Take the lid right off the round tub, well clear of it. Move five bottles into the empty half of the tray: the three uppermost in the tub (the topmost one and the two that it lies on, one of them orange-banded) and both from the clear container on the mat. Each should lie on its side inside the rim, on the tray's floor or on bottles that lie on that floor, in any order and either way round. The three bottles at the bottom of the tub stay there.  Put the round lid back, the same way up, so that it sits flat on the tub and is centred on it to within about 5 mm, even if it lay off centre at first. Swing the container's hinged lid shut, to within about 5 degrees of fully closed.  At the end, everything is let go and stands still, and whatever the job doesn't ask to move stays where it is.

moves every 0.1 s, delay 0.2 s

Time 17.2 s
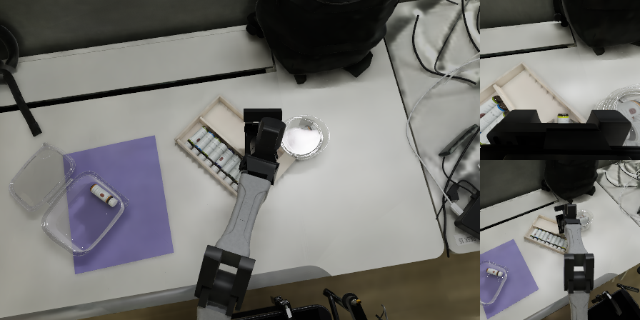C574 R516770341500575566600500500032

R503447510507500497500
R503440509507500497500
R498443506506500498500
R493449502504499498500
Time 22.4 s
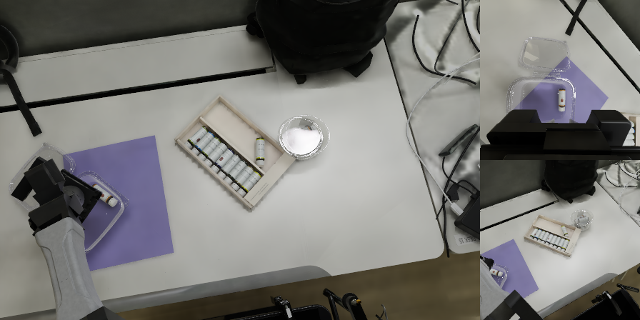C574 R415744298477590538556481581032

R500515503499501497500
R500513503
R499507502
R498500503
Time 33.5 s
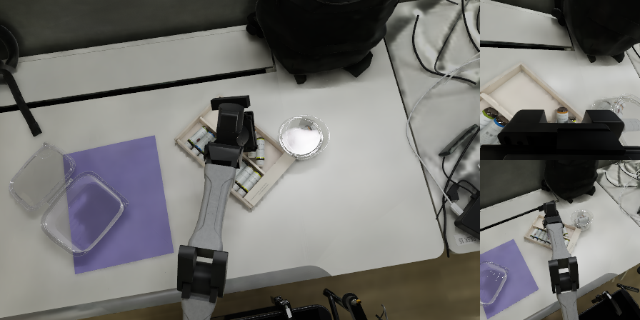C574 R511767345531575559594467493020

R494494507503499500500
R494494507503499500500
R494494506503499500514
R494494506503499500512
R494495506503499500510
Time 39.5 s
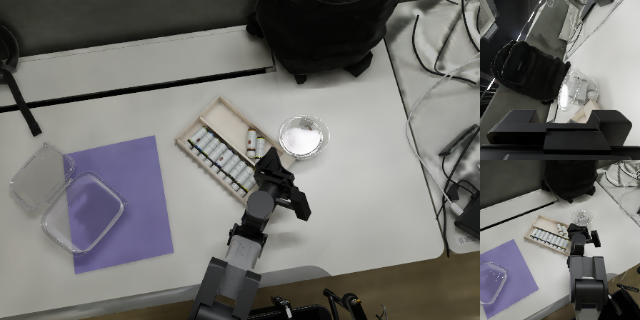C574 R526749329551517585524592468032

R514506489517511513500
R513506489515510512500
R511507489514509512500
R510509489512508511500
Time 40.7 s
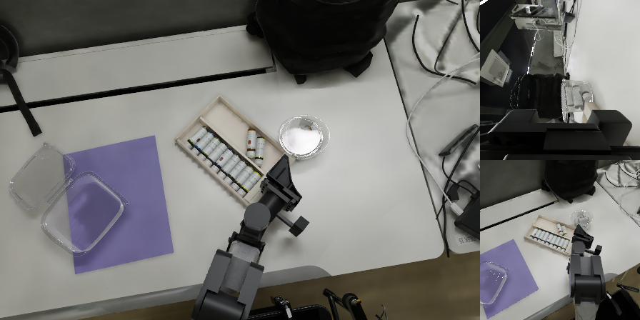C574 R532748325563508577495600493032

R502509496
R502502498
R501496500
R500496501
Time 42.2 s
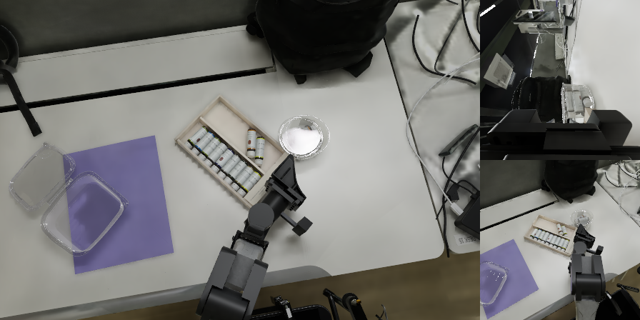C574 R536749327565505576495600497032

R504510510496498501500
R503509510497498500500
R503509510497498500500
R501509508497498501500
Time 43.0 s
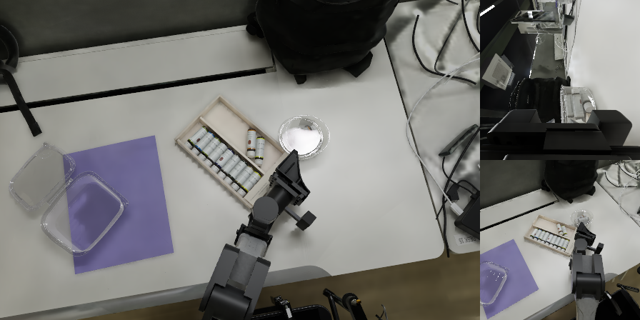C574 R539751330565507575495600496019

R499504504498498500500
R499504504498498500500
R499504503
R500505501
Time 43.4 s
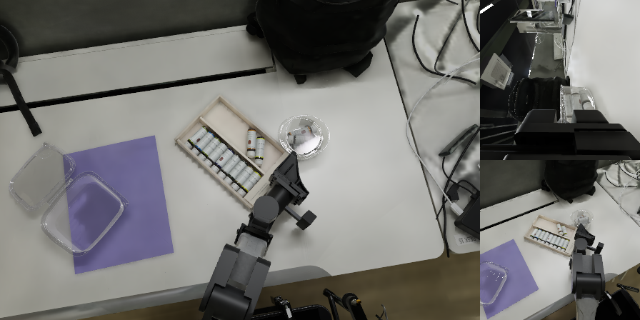C574 R539751330565507576495600495003

R500505500
R500505499
R499504499
R499504499
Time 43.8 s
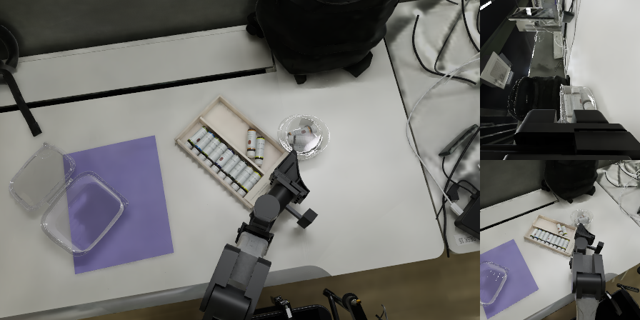C574 R539751331564507576495600495003

R499504499
R500504499
R500504499
R500503499
R500502500
hold
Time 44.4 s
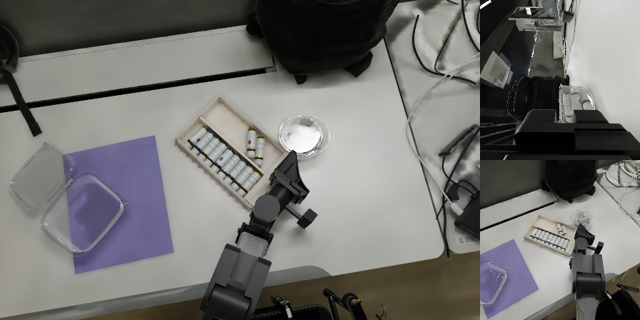C574 R539751331564507576495600494003

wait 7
R500496500
R500491501501500500497
R501477502503500499497
R501464502504500498497
R497451502504500498497
R492438501505499498497
R479437495506499498497
R467441490507499498497
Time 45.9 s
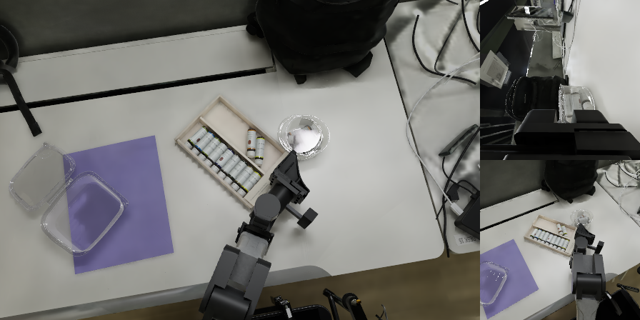C574 R538750330564511576494599490003

R457456488507499499497
R452470487506499500497
R455475487507500500497
R471469489509502499497
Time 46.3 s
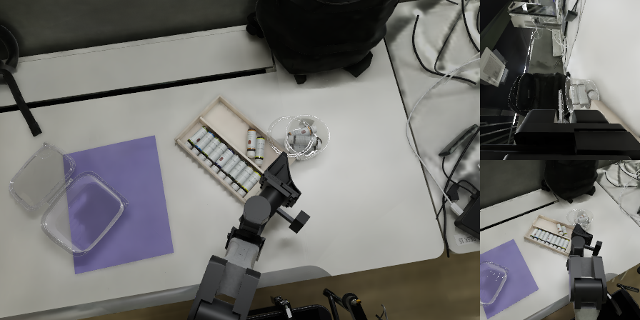C574 R527745326561515578494599486003

R474461490512503499497
R472459489513503499497
R465462486513502499497
R469462491513501500497
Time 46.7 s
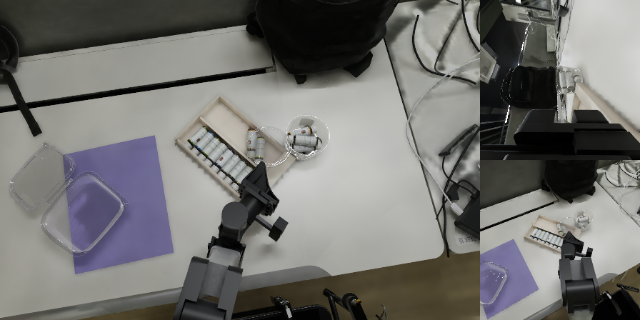C574 R516750321561520577493598481003

R469462491513502500497
R470460491514503501497
R467460488514503501497
R472459492515503501497
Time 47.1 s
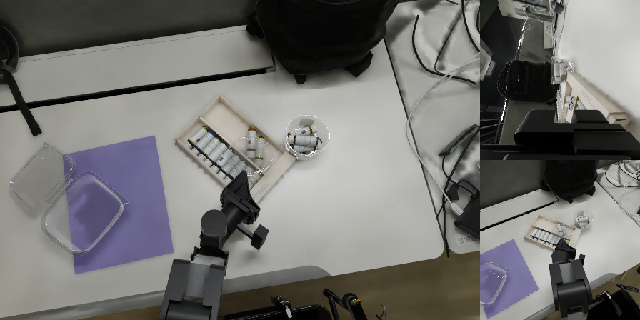C574 R505754317560523577493597477003

R473466493513503503497
R474471493512503504497
R479472493511504505497
R483481496508503507497
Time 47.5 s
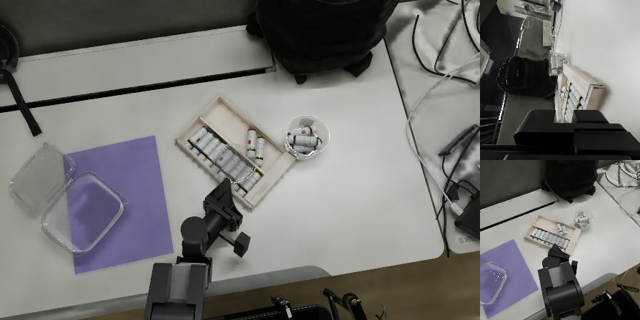C574 R494756313559525577493596475003

R490488500506504508497
R496487501506504507497
R499491503505503506514
R498493504505502506506
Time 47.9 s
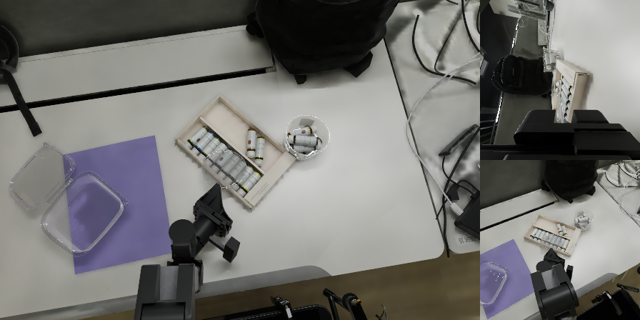C574 R490760310559530575488595472003

R498498505504502505505
R498498506505502504505
R498497506506501503515
R499494506507501503507
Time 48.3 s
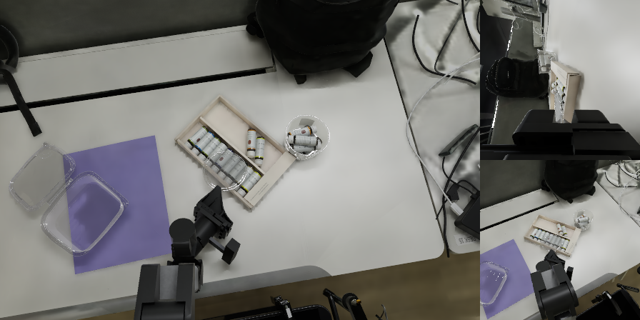C574 R490763310559533574484594470013

R498489507508501503500
R498486509510501502509
R498485510510501502510
R498486509510501502507
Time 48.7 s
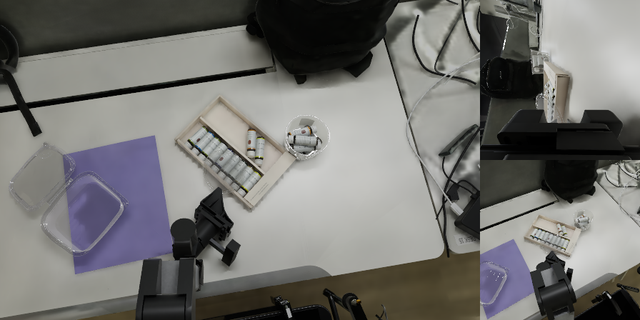C574 R490768309559535573483593468023

R498490507507500502500
R497491505506500502500
R497492505505500502500
R496492505505499502500
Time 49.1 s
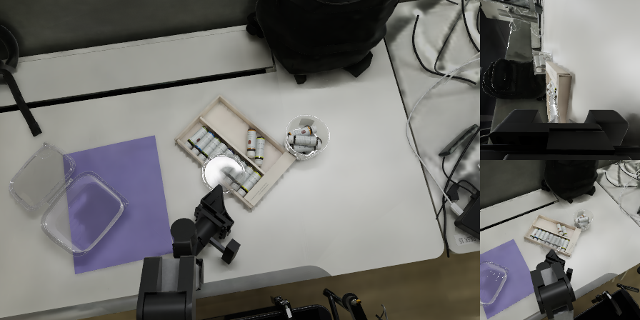C574 R490767310559533574483594472029

R497492505505500501500
R497492505505500501500
R497492505505499501500
R497492504504500501500
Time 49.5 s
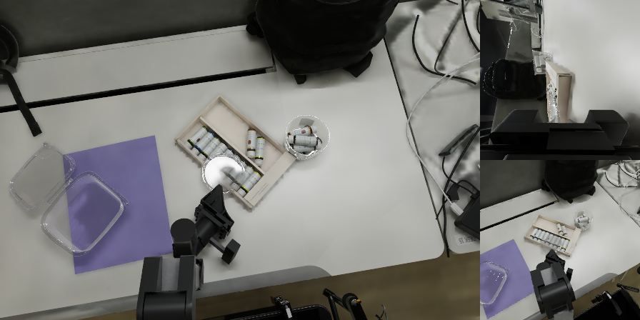C574 R490766310559532574483595473029

R497492504504499501500
R497493504503500501500
R497493503503499501500
R498493503503499501500
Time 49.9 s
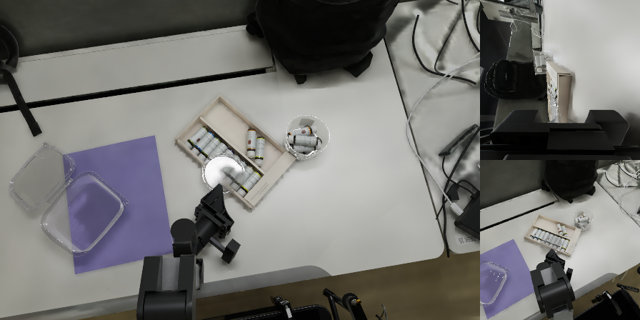C574 R490766311559532574482595474029

R498494501
R499494501
R500494501
R500494501
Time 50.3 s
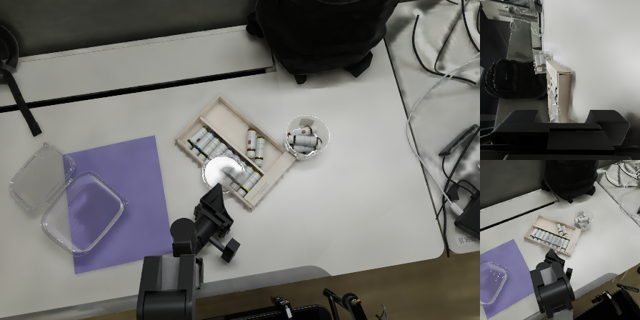C574 R490766311559532575482595474029

R500495501
R500496500
R500497500
R500498500
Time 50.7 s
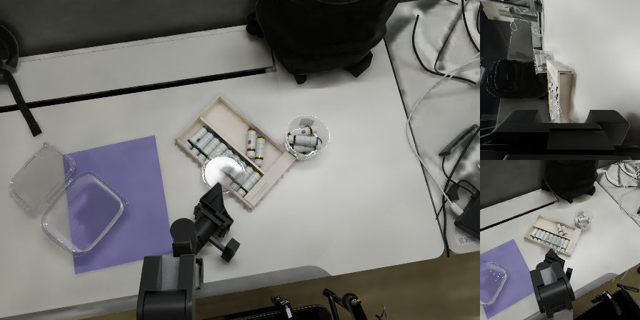C574 R489765311558531575482595475029

hold
hold
R498499496
R496499493
R491498485
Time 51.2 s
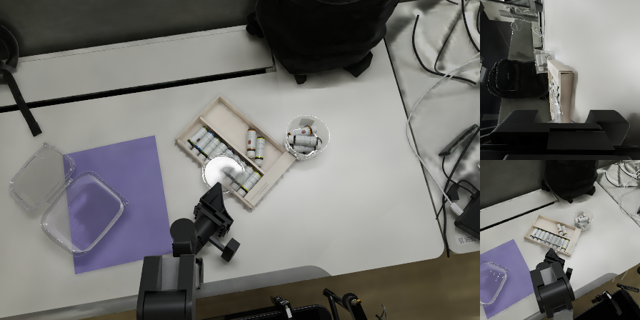C574 R489765311558530575482595476029

R488494481
R487485478
R488475480503502500500
R499460490501503499508
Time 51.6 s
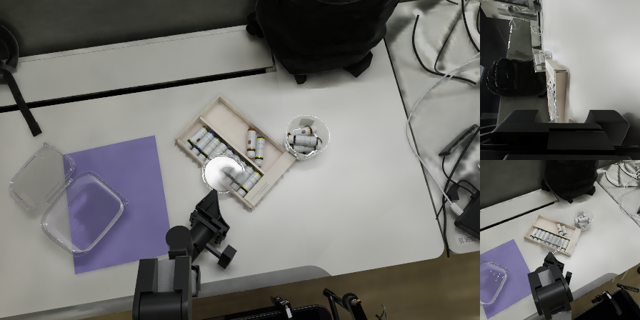C574 R485766305556532576482595474029

R508449500499504498508
R521445511492504495530
R528452514483503492525
R537471517473503490527
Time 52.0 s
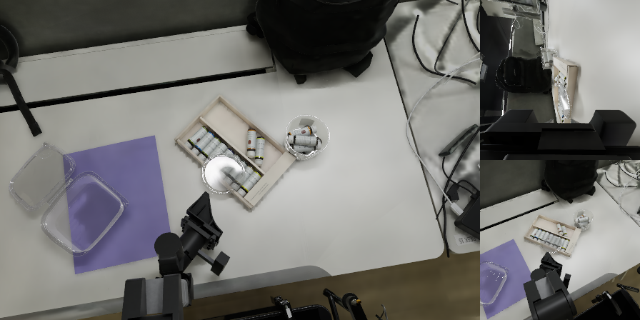C574 R482749304556529578482596478048

R538487518466501489510
R535506515461499489507
R533518511458497489500
R533522509458497489500
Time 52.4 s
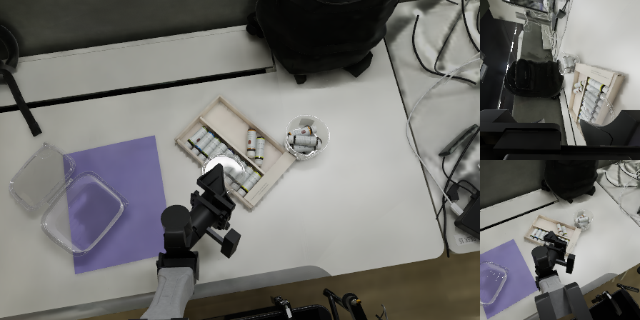C574 R494733315562534571489593465075

R534524509459497490500
R534528509459497490500
R534530506458497491500
R532528503460498491500
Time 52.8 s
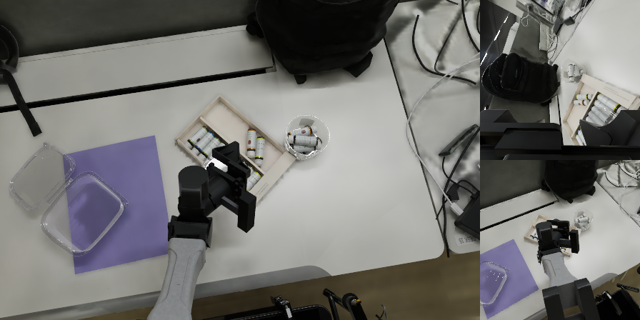C574 R504730325565546560498581441074

R532524502462498491500
R529522498465499492500
R528521495467500492500
R528524492470501492500
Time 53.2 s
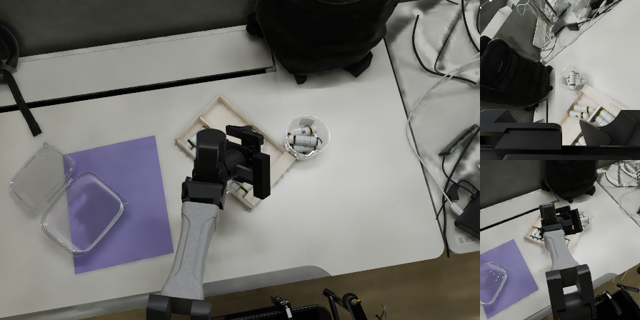C574 R512731333568555549505562422074

R528527491473501491500
R530533492476502490500
R530535493479502490500
R526531493483502491500
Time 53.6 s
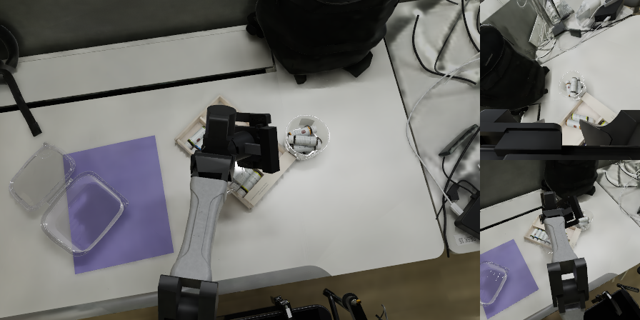C574 R518733337571558540510547413074

R523526493486502492500
R521520494488502492500
R520515497491502493500
R519513495492502494500
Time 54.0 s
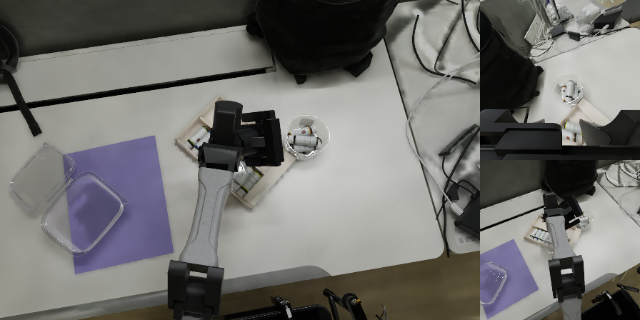C574 R522741339575557534513538408074

R518515493492503495500
R518515493492503495500
R518516494492503495500
R516516492492502495500
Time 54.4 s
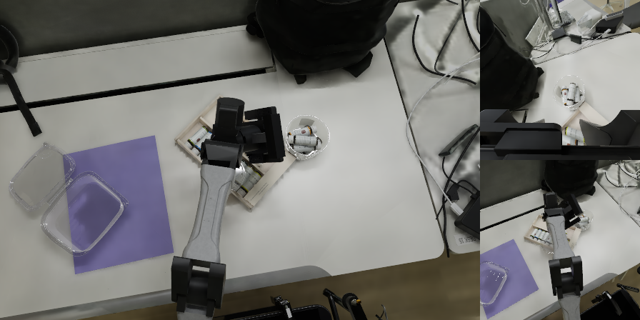C574 R525742341577554533514536408074

R515516491492502496500
R514515490492502496500
R514514491493503497500
R513514491493503497500
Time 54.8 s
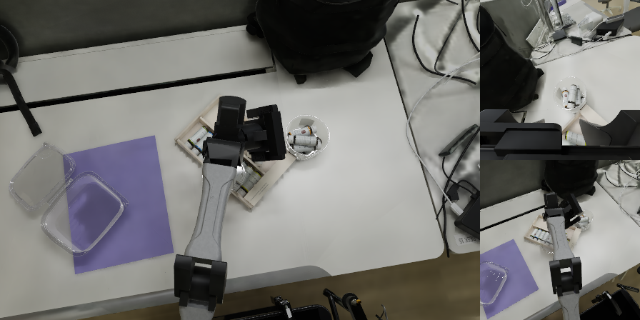C574 R526743342578553533515534407074

R512512490494503498500
R511512488493502498500
R511511488493502498500
R510511488494502498500
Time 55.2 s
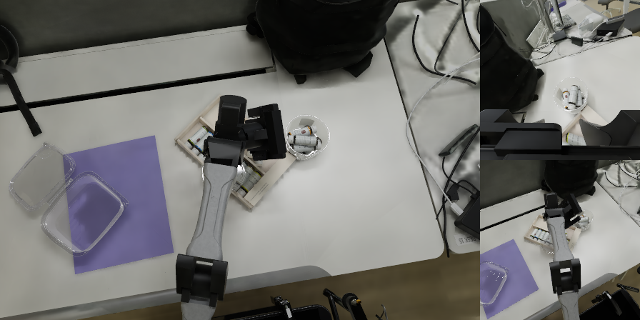C574 R527744342579553532515534407074

R510506490496502498500
R507504493497502499500
R503490500
R500482506504500498500
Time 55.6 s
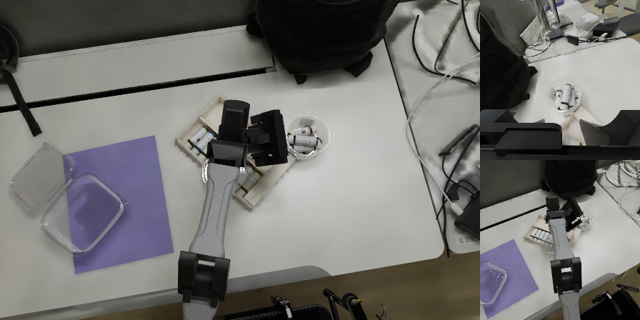C574 R529751338579555526514525404074

R498492504
R496501501
R497502501
R498501501
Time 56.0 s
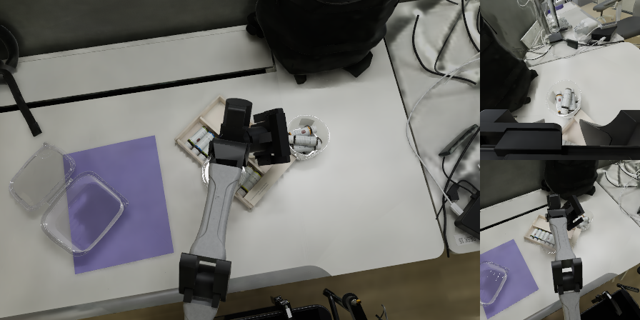C574 R530746339581552527513528405074

hold
R499502501
R499501501
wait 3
R499503500
R499505499
R499507498
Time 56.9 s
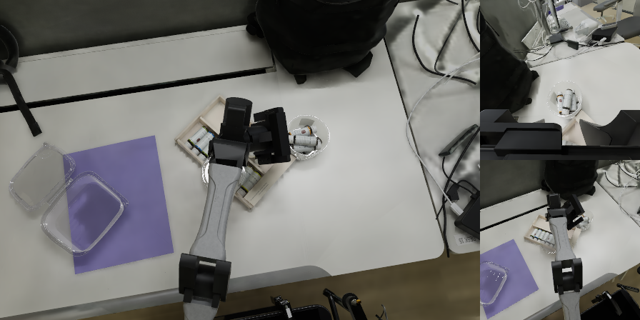C574 R530745339581552528514530405074

R499507498
R503506496
R506506494497500501500
R518501489496500502500
R527488488498499502500
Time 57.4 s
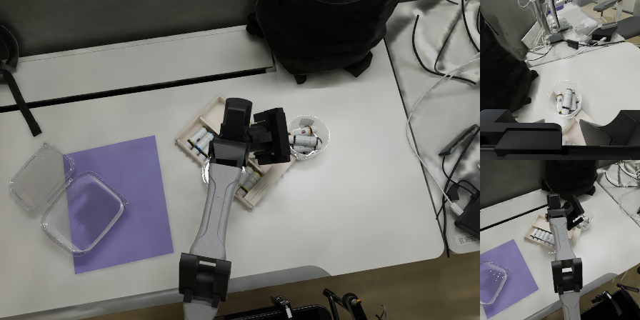C574 R530749338581553526514526404074

R539486483497499503500
R546483479497499503500
R539475485500499502500
R535469488501498502500
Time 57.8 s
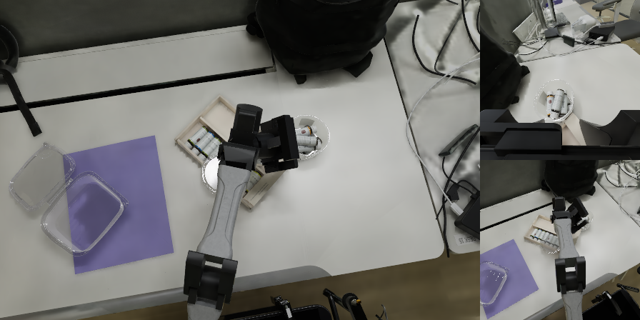C574 R539753332579558521513517402074

R533466491501497502500
R522468497502496501500
R517476499502496501500
R515496494499497503500
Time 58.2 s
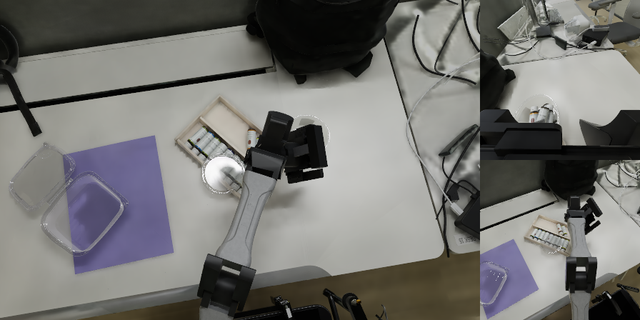C574 R550749327578559519512515402074

R510508495498497503500
R508515496497498503500
R505514498498499503500
R502519500499499503500
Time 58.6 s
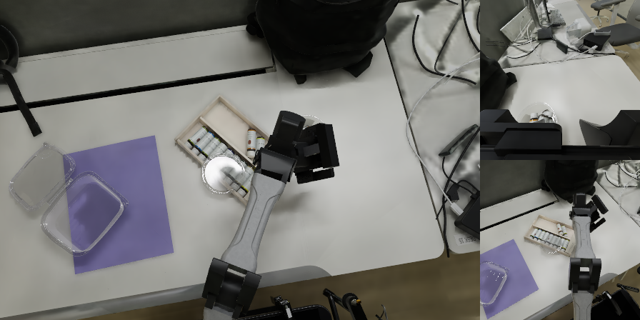C574 R554749325577560519513513402074

R501521499498499503500
R501517498499499503500
R502516500
R503515501
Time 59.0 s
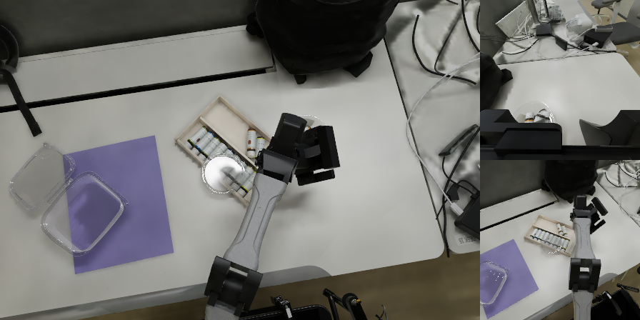C574 R554754325576562517514511402074

R504512502
R504508503
R505510502
R505510502
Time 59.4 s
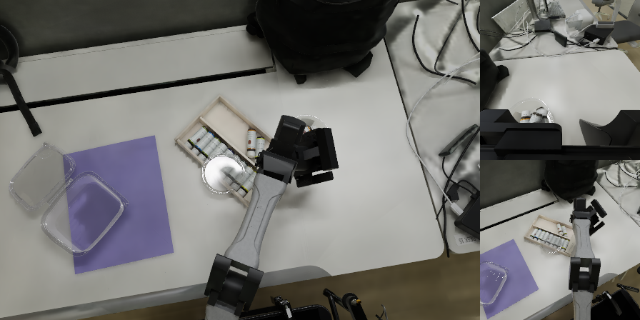C574 R553758325576563517514510401074

R505506503
R505506502
R505508501
R504507500
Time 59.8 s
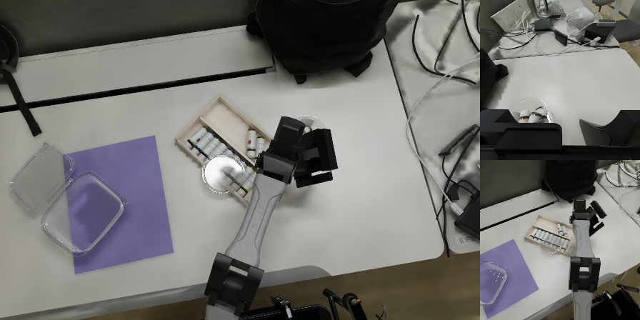C574 R553759325576563518514510402074

R505503501
R505503501
R504502501
R504502501
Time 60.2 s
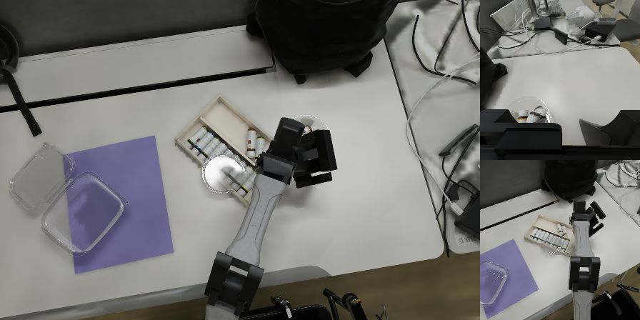C574 R553760325576563517514510402074

R504501501
R503502500
R501502500
hold
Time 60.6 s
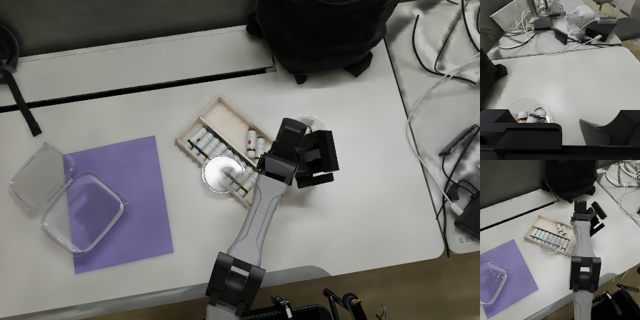C574 R555760325576563518514512402074

R498498501
R499497501
R499497501
R499497501
R499497501
R499497501
R499497501
R499498502500499501500
R498499503500498501500
R497501506501496503500
R495507507500493505500
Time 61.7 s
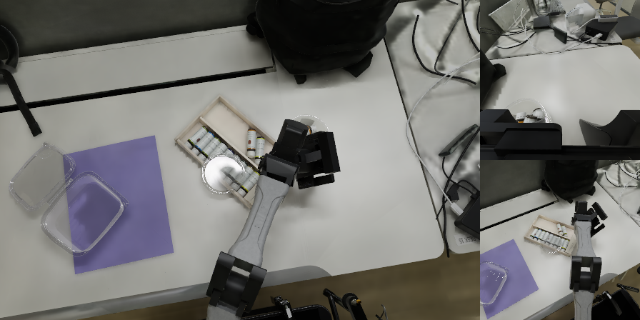C574 R555760326575563519515512402074

R495508509501492505500
R494511510501491505500
R498511510501492503500
R500511511501493502500
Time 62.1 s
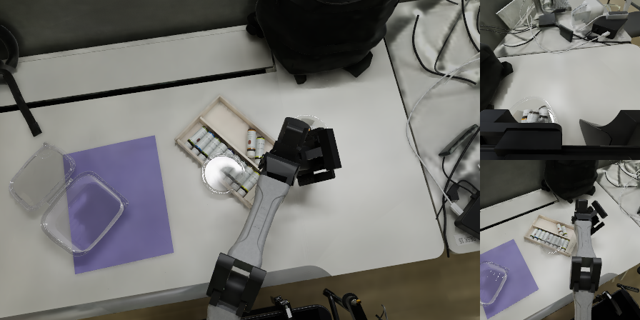C574 R553760328572565525520515403074

R501511513502493500500
R501511512502493500500
R500512507501495500500
R502512506501495499500
